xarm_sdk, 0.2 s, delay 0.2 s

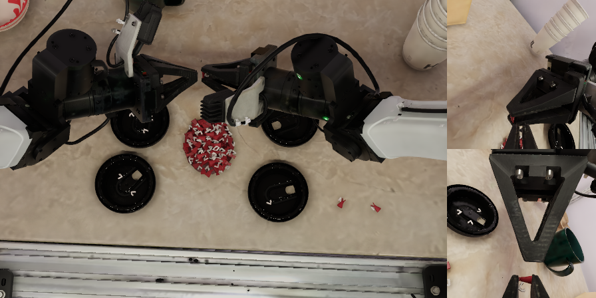R 305 9 85, 33 88 -34, 71 0 70, 13. L 296 43 105, 30 -89 -34, -63 -46 63, 5. Camera 1 6 860, 24 -2 -97, -1 -100 1
right.set_servo_cartesian([304.7, 9.5, 85.0, 115.6, -38.7, 142.8])
right.set_gripper_position(119)
left.set_servo_cartesian([295.5, 43.1, 105.1, 118.6, -44.6, -2.1])
left.set_gripper_position(43)

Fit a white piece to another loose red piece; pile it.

right.set_servo_cartesian([304.7, 9.5, 85.1, 115.6, -38.9, 142.8])
right.set_gripper_position(94)
left.set_servo_cartesian([295.4, 43.3, 98.2, 119.5, -43.7, -2.7])
left.set_gripper_position(11)
